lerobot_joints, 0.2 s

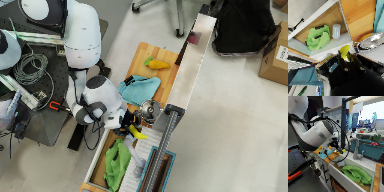R joints 33 69 -44 -117 -34 210 84, 618 -87 63, 49 -23 -84, 44 90 1, 25. Camera 704 -201 1215, -9 23 -97, 93 38 0
{"j1.pos": 32.6, "j2.pos": 69.1, "j3.pos": -44.0, "j4.pos": -116.9, "j5.pos": -34.2, "j6.pos": 210.2, "j7.pos": 83.7, "grip.pos": 29}

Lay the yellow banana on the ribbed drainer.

{"j1.pos": 29.6, "j2.pos": 73.8, "j3.pos": -42.4, "j4.pos": -110.2, "j5.pos": -31.8, "j6.pos": 210.7, "j7.pos": 82.9, "grip.pos": 0}
